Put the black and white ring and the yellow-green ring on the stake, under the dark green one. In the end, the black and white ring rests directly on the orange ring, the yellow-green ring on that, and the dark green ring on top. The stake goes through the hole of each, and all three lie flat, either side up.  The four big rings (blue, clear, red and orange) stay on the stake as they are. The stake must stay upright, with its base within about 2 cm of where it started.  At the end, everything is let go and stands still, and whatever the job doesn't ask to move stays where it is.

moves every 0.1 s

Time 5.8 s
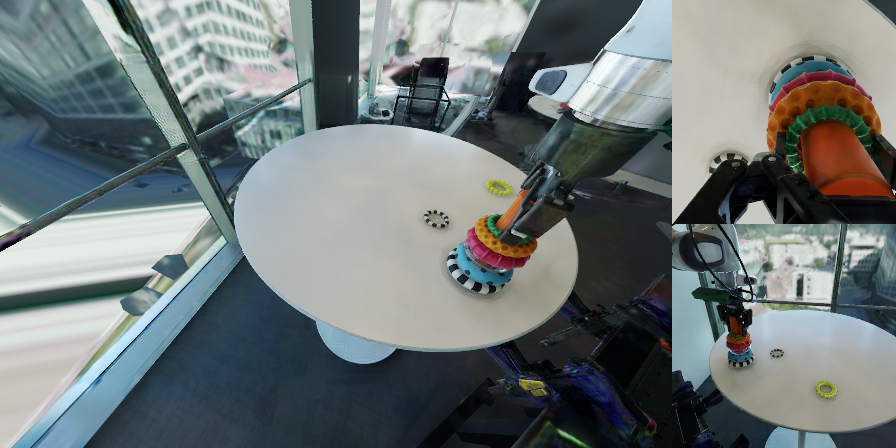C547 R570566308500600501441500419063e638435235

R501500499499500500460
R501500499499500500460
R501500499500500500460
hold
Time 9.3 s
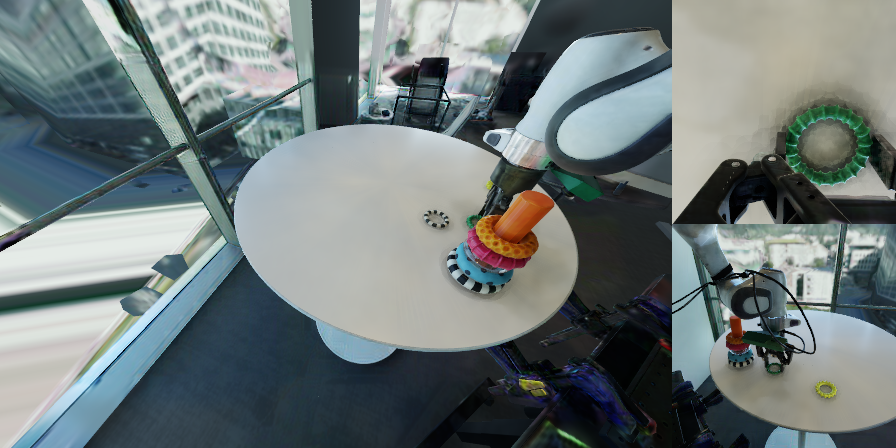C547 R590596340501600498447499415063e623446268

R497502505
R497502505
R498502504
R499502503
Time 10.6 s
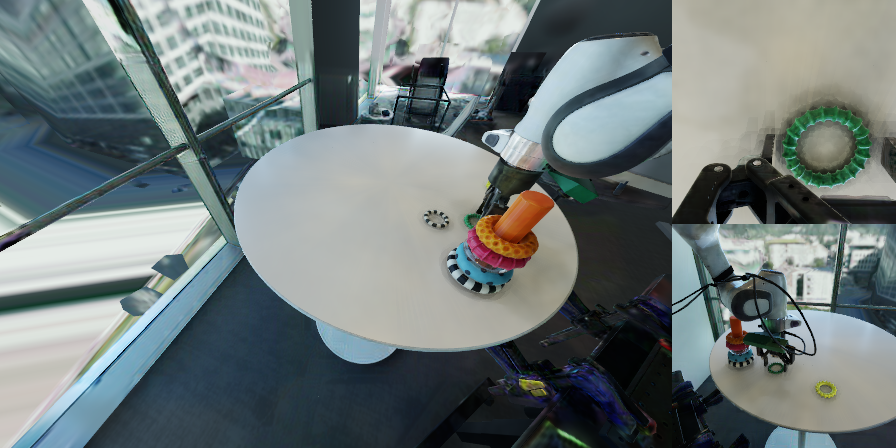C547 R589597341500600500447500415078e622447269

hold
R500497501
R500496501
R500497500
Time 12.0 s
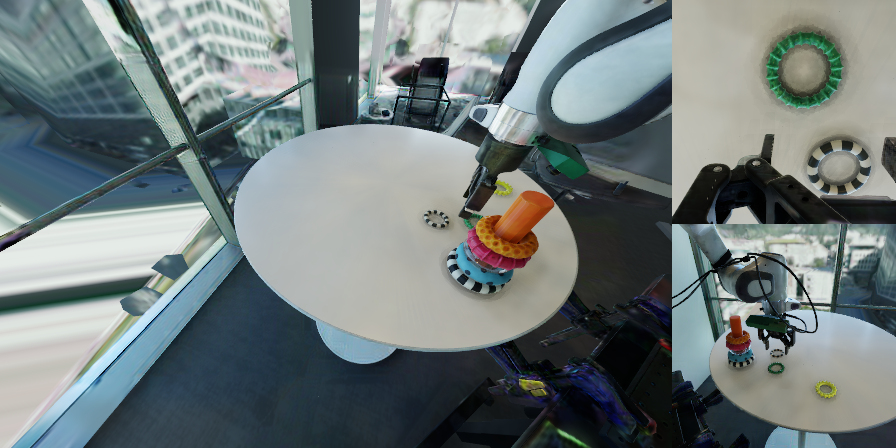C547 R574586344497600501449500414079e622445265

R448512506498501497500
R468523507498501496500
R484527507498502496500
R495523506499502496500
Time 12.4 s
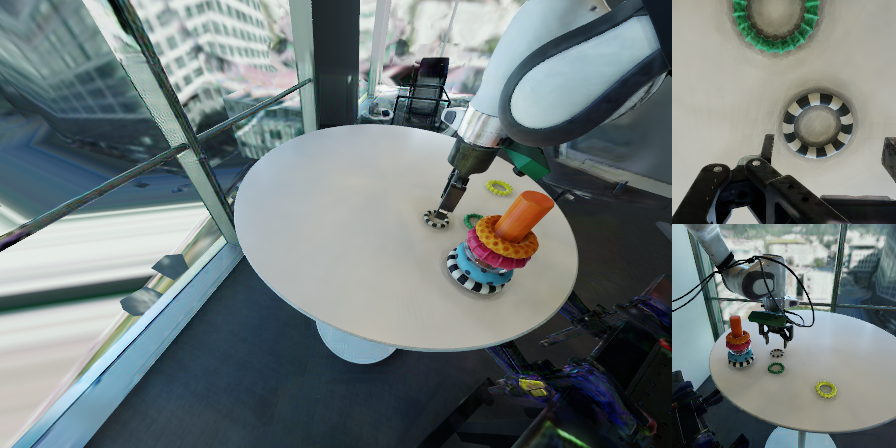C547 R564589345497600500450499413079e617449268

R499515504499502496500
R499509503500502497500
R499505503500502497500
R500505502500502497500
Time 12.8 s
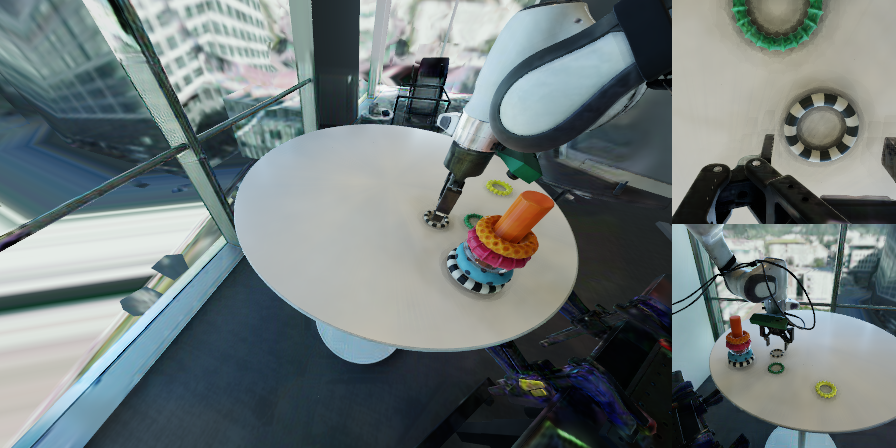C547 R563591345497600500450499414079e615450270

R500505501500502497500
R501505500500501497500
R500504500
R500503500
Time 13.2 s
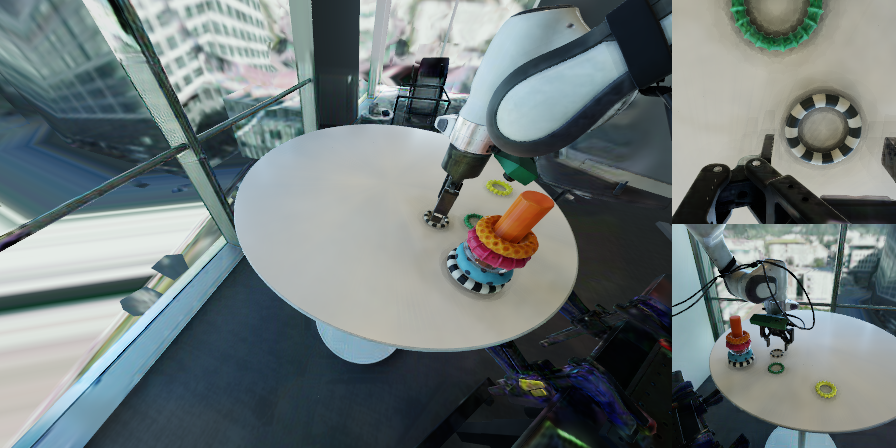C547 R563592346499600500449500414079e615451270

hold
hold
R502499500
R501498500
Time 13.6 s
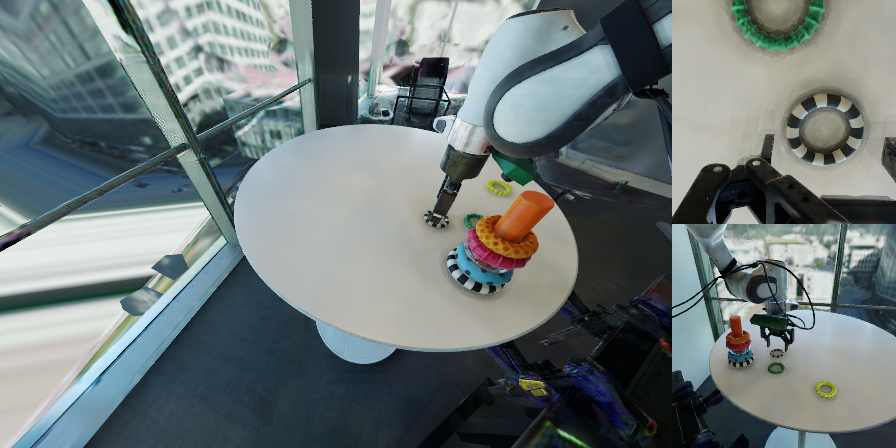C547 R563592346500600500449500414079e614451271

hold
hold
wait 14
R501505498
R501509498
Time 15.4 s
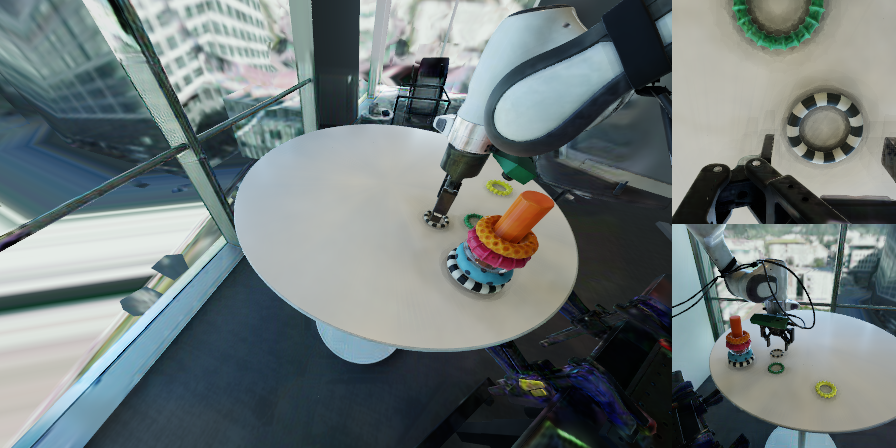C547 R563592346500600500449500414079e614451270

R502511498
R501511499
R500512501
R499514502
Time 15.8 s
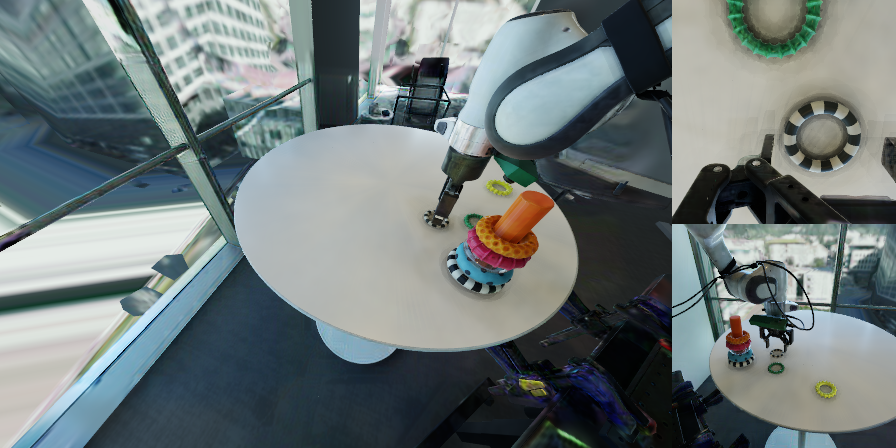C547 R564593345501600499449500414079e614451271

R498516503
R498517503
R497515504
R497512505
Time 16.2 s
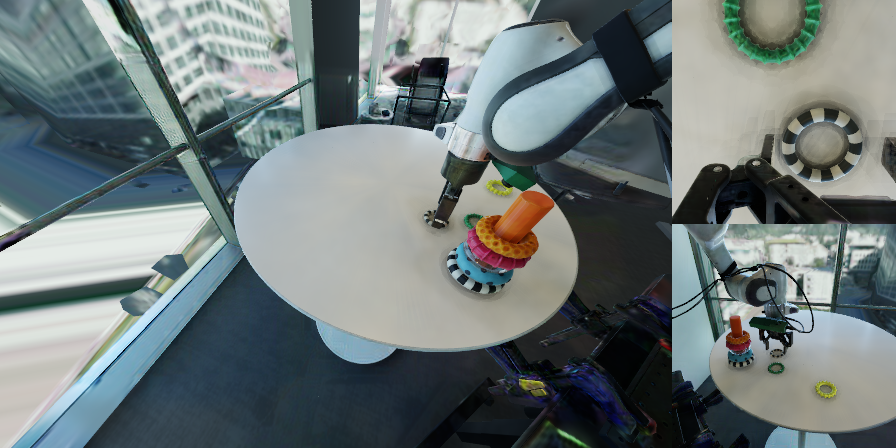C547 R565595344501600498449499414079e613452271

R496509505
R496508506
R496507506
R496507506
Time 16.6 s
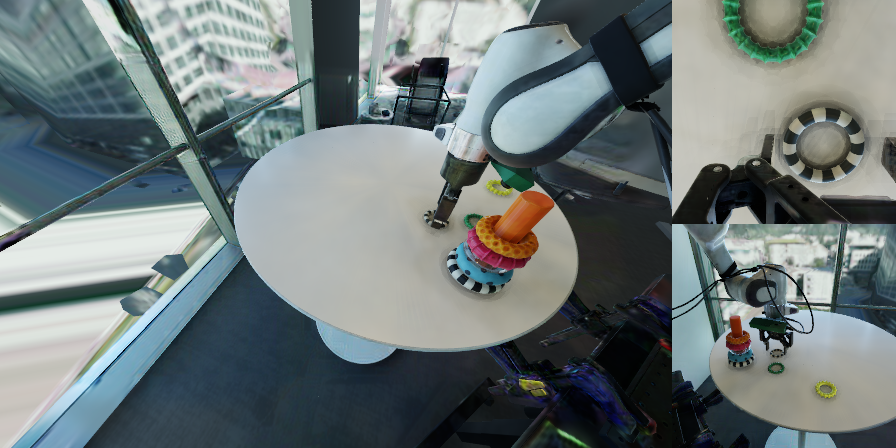C547 R564596345501600499449500414079e613452272

R497507504
R498506503
R498504502
R498501501
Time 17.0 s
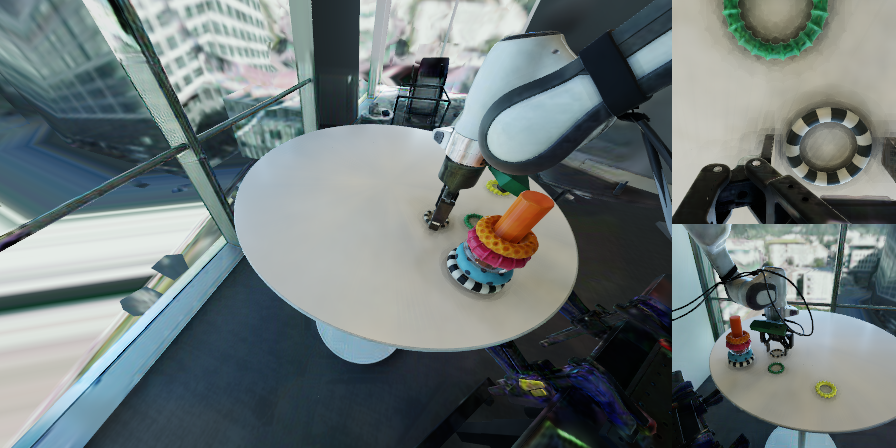C547 R564598345500600500449500414079e612453273

R498499501
R498498501
R499498501
hold
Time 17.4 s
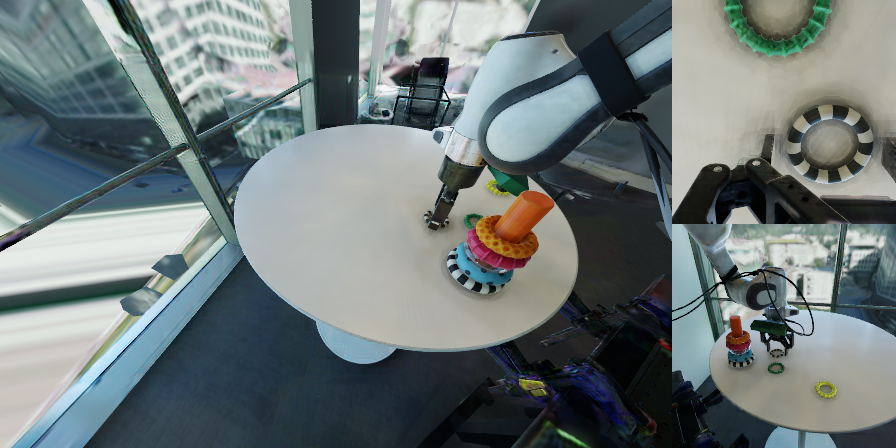C547 R564597346500600501449501414079e612454273

hold
hold
hold
R500500499499501500460
R500500499499501500460
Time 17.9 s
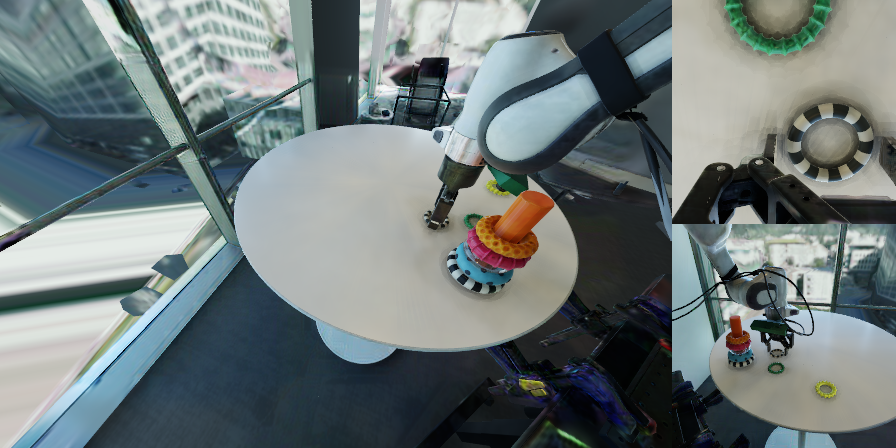C547 R564597346500600501449500414071e612454273

R500500499499501500460
R500500499499500500460
R501500498499500500460
R501500498499500500460
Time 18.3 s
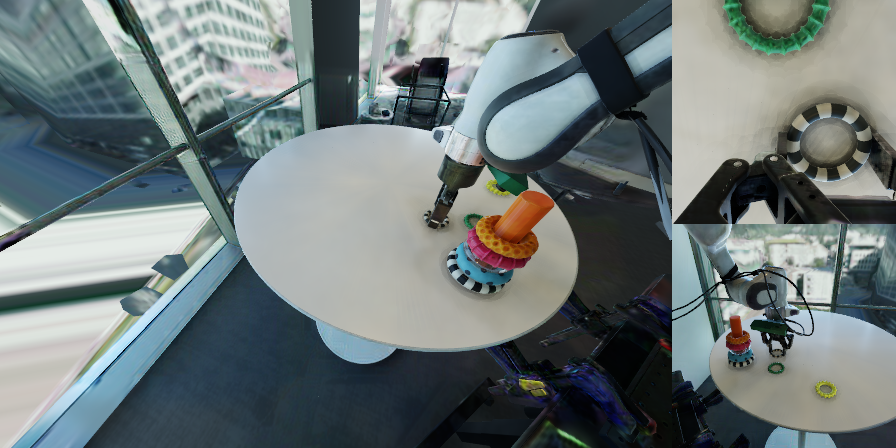C547 R564597346500600500449500414061e613453273

R501500499500500500460
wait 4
R501486499
R501472499
R501450499
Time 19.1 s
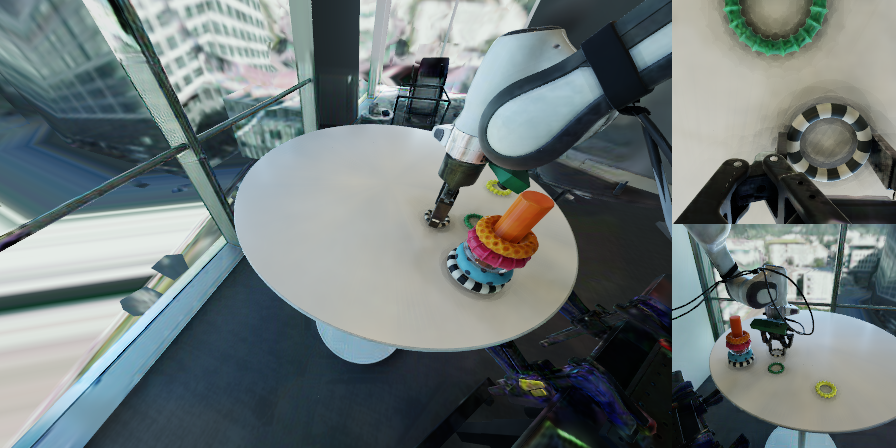C547 R564595346500600499448499414061e614452272

R500432500
R501419500
R503415499
R505418498
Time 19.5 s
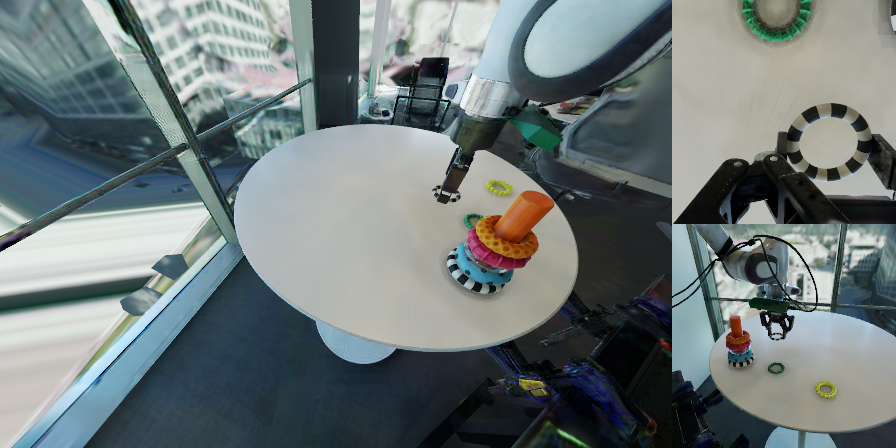C547 R562574346499600499449498414061e620445263

R506424499
R509432490
R510439482
R513446466
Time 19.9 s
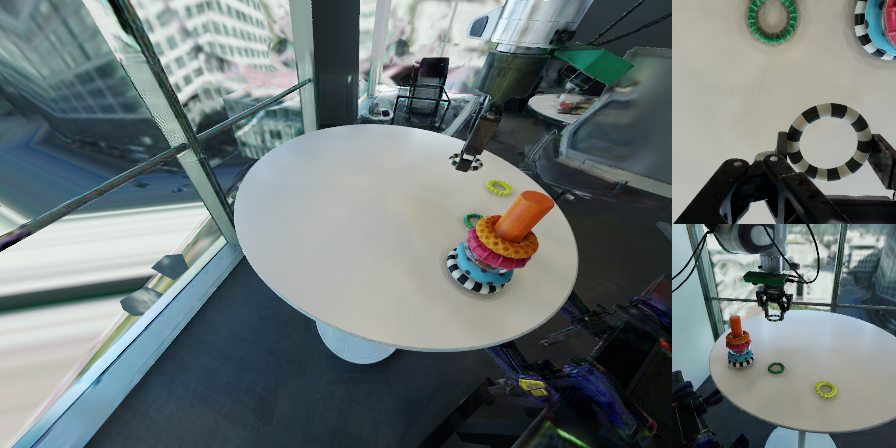C547 R563554343498600498450497414061e627440253

R515451452502501498490
R516459437502501498490
R519465429503502498490
R520477426503502498490
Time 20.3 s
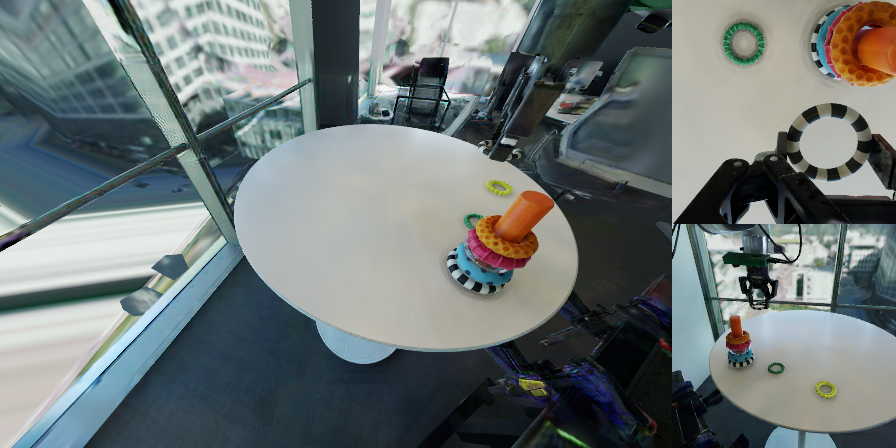C547 R565542327499600497451496413061e636436241

R522487426504502498490
R520506440504502499490
R518520454504503499490
R513524474504503500490
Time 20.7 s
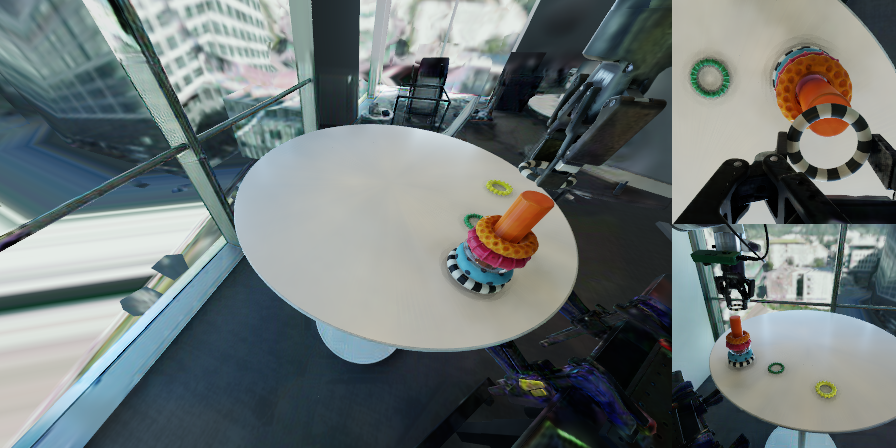C547 R569543309501600496452497412061e644434228

R507524489504503501490
R503516498504503501490
R500508502504503501490
R498502503504503501490
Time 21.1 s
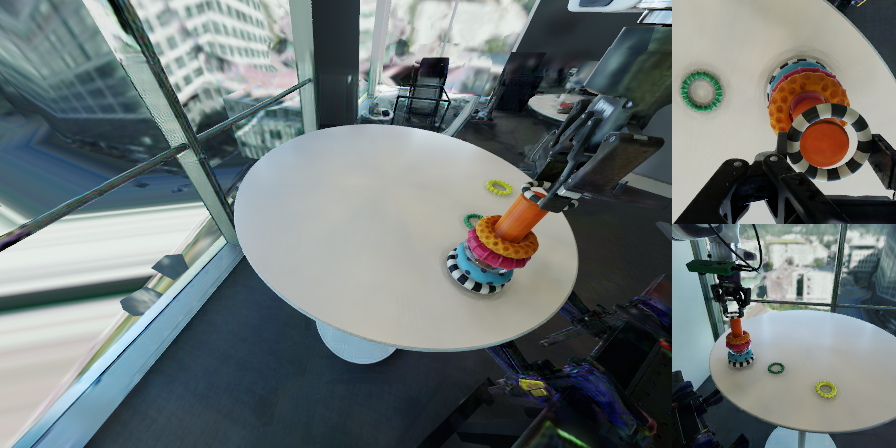C547 R571548307501600496452497413061e645434227

R497500504504503501490
R497500504504503501490
R497500504504503501490
R498500503504502501490
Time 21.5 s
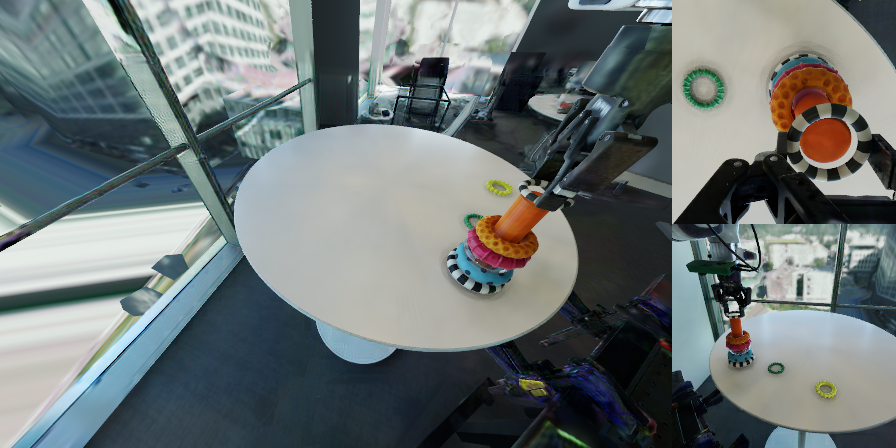C547 R570548308500600498450499413061e645434227

hold
hold
R502499500
R502499500
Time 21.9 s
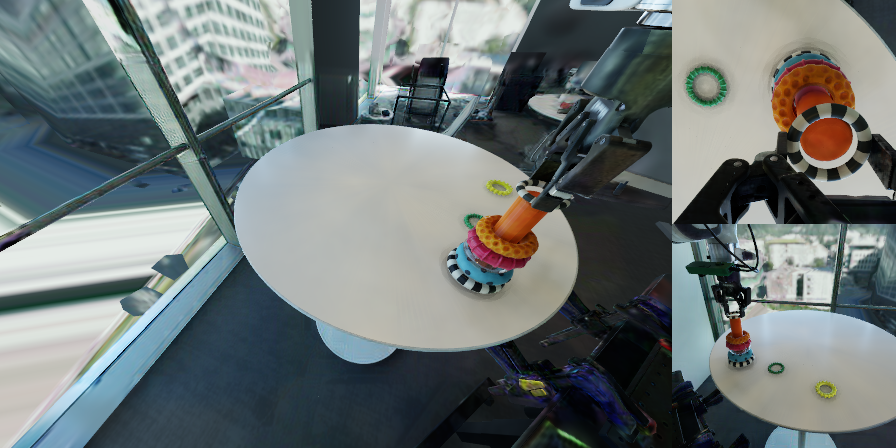C547 R570548308500600500449500414061e646434227

R502499500
hold
hold
hold
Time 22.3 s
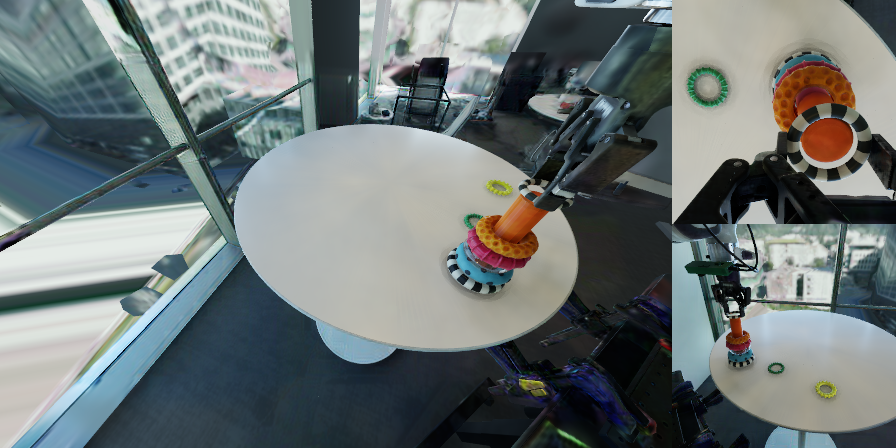C547 R571548308500600501449500414061e646434227

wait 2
R499503500499500499490
R499506500
R499509499498500498490
R499509500498500498490
R498511501
R498512502
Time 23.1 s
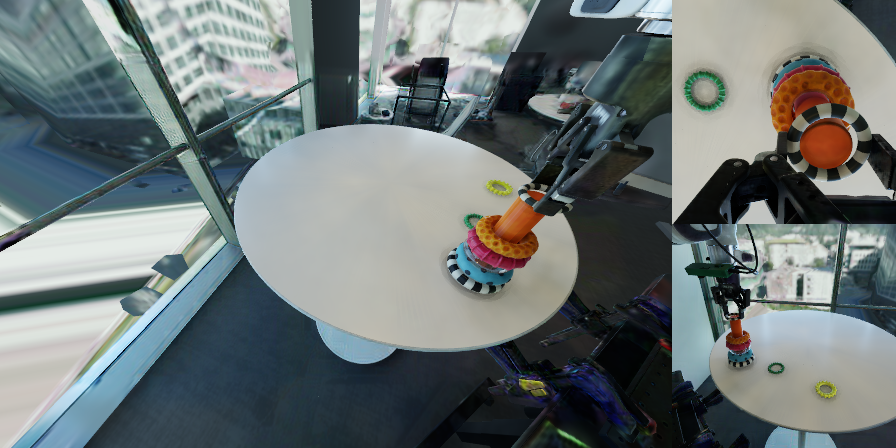C547 R571549307500600500449500414061e646434227

R497513502
R498515501
R498516501
R498516502
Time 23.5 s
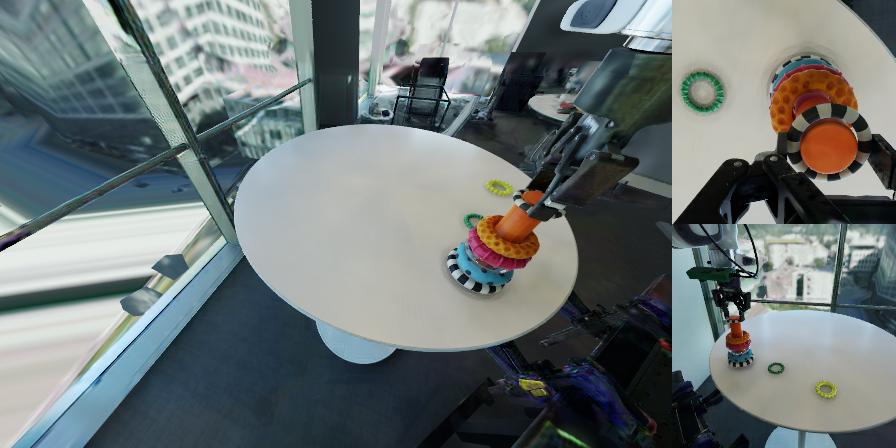C547 R571552307501600499449500414061e644434228

R498515502
R498515502
R498514502
R498514502
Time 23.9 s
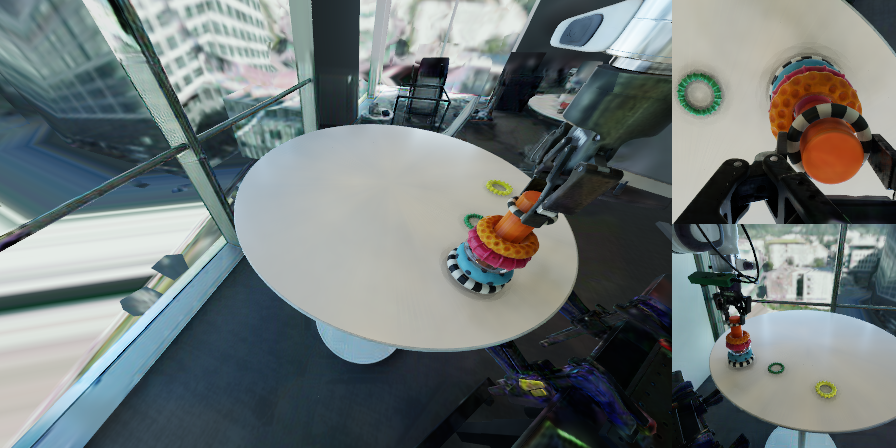C547 R571555307501600499449500414061e643434230

R498514502
R498514502
R498515502
R498515501
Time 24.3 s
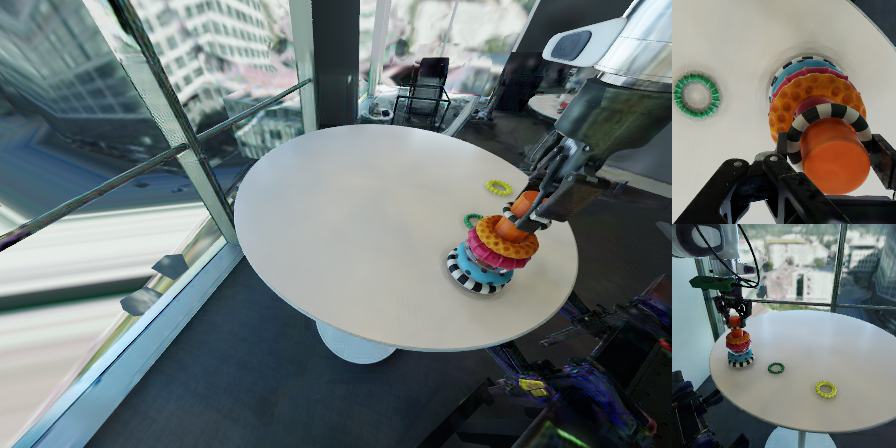C547 R571558308501600499449500414061e642434231

R498513501
R498513501
R498513502500500500490
R498514502
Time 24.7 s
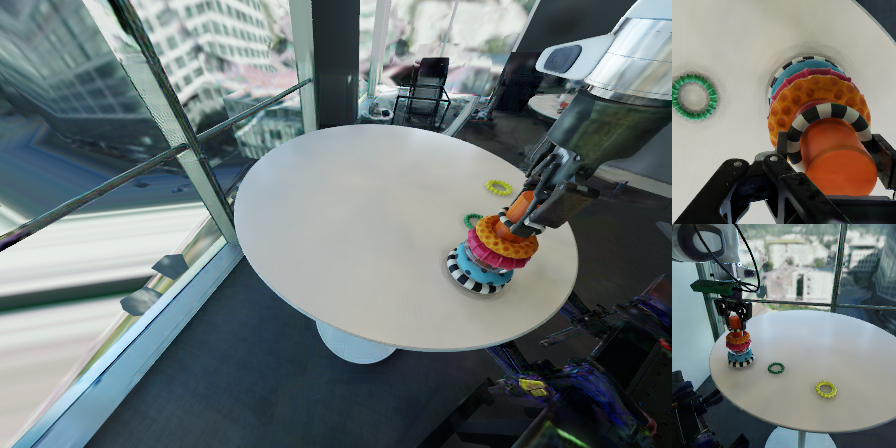C547 R570561308500600500449500414061e641434233

R498515501
R498515501
R498515501
R498515501
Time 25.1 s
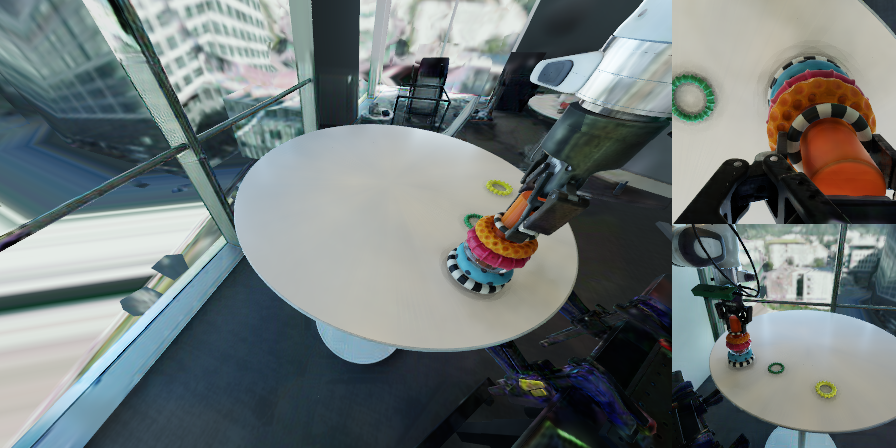C547 R570564308500600500449500414061e639434234

R498515501
R498515501
R499515502
R499515502
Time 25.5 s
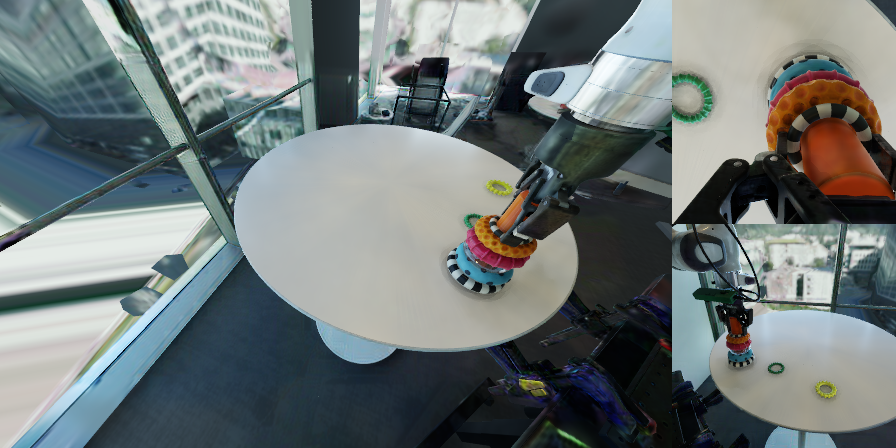C547 R570566308500600501450500414061e638435235

R499516500
R500519500499500499490
R500500500500500500490
R500500500
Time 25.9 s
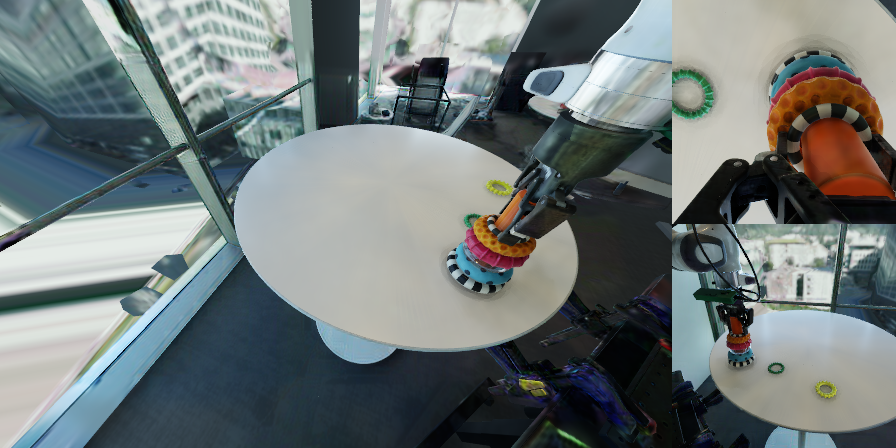C547 R569566309499600501450501414061e638435236

hold
hold
R500500500500500500520
R500500500500500500520
R500500500500500500520
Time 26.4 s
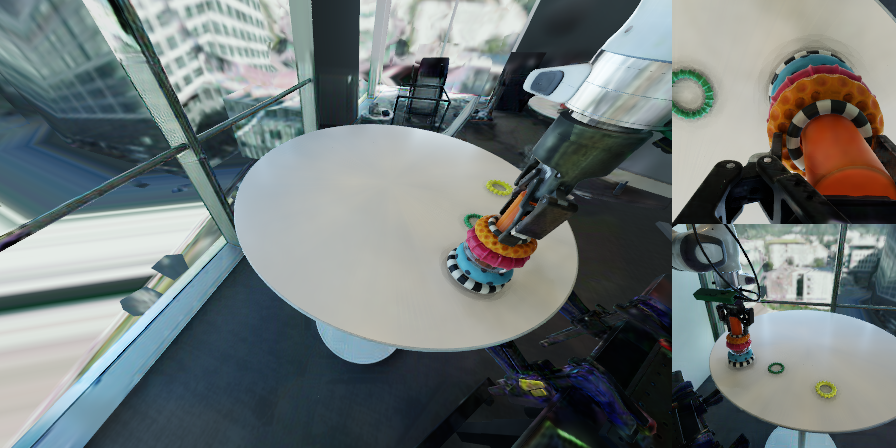C547 R569566309499600501450501414073e638435236

R500500500500500500513
hold
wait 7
R501485500
R501470500
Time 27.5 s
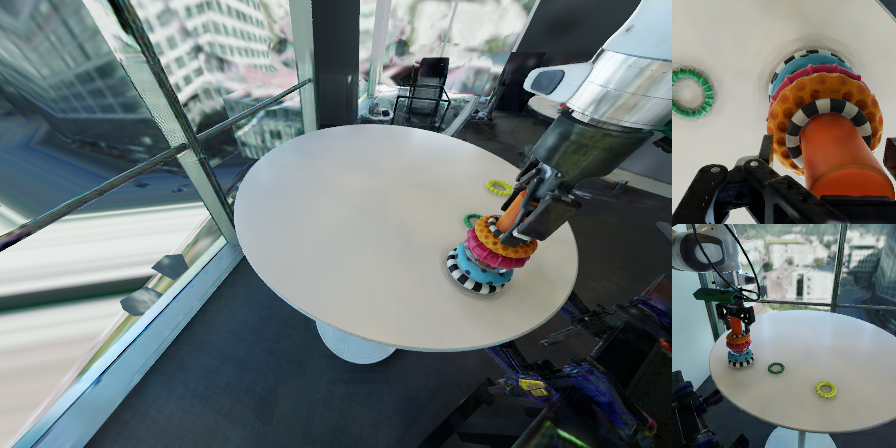C547 R569565309499600502450501414081e639435235

R501449500
R501432500
R503433502
R505440505
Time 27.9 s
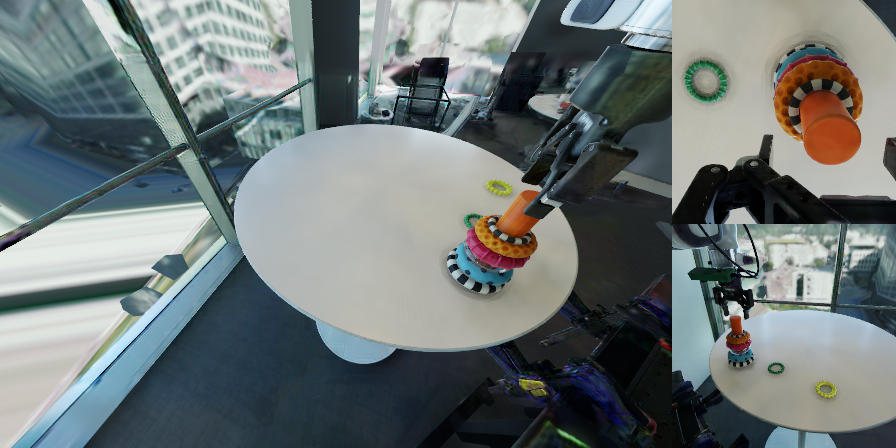C547 R569549309498600503449501414081e645434228

R518463520
R530482536
R541501552497499498500
R546513561497498498500
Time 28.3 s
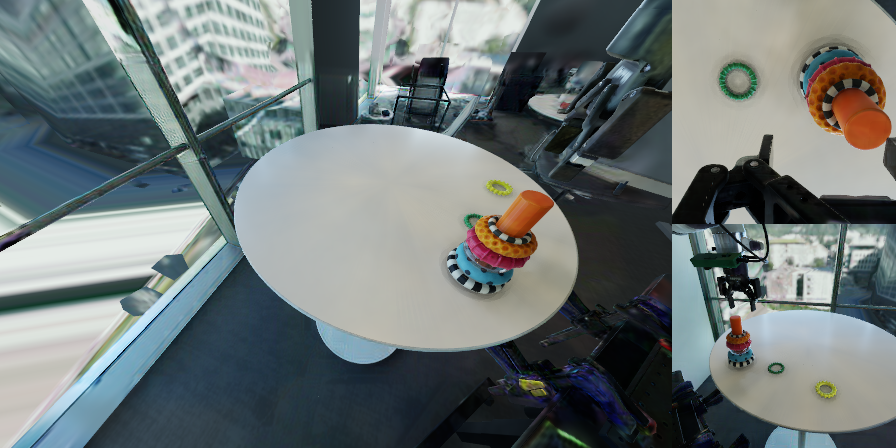C547 R578542318497600504448502415081e648435226

R546521565496497498500
R542526567497497498500
R539530568498497498500
R538533569498497498500
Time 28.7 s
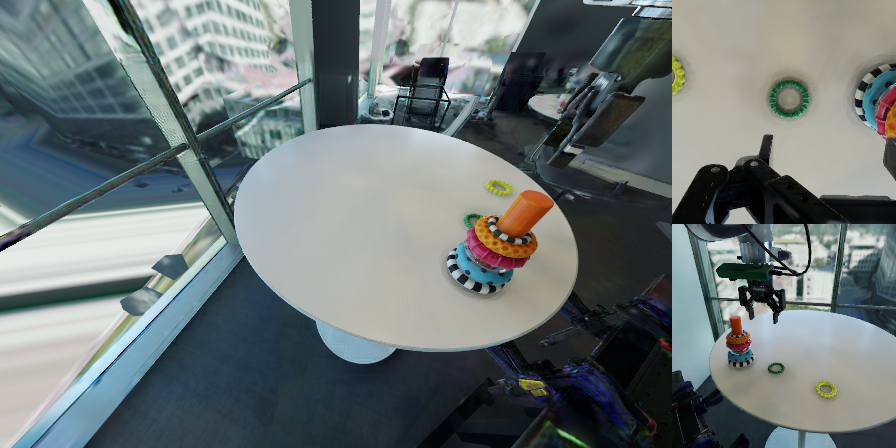C547 R593548335498600502448500415081e644435235

R538536569499497498500
R538539569499497498500
R537542568499497499500
R536544567498497499500
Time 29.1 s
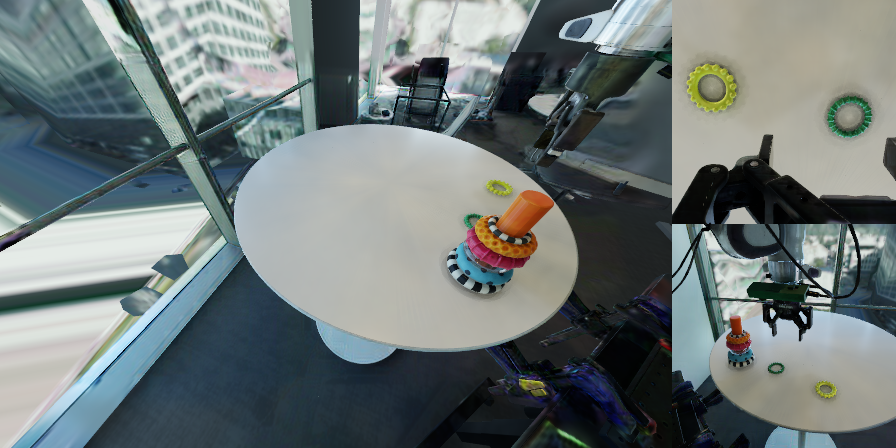C547 R606558351500600502449501414081e638437249

R534548566498498500500
R534551565
R531557562
R530562559
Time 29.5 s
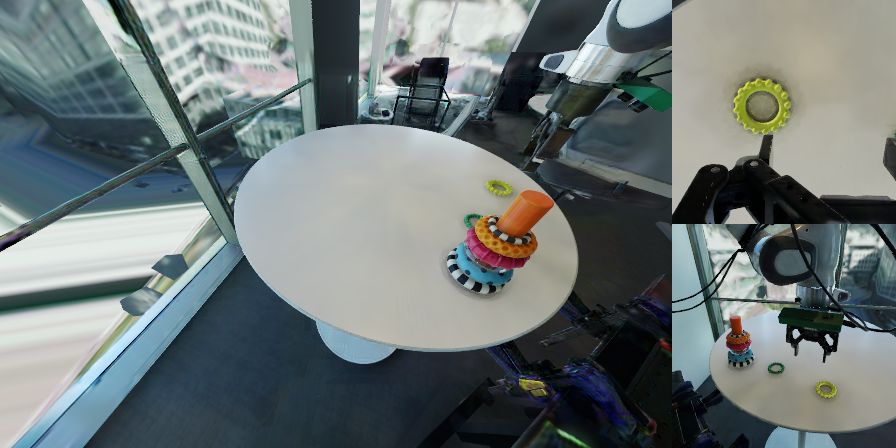C547 R617571367500600501449500414081e633443266

R523564550
R517563542499497499500
R507552530499497500500
R500540521
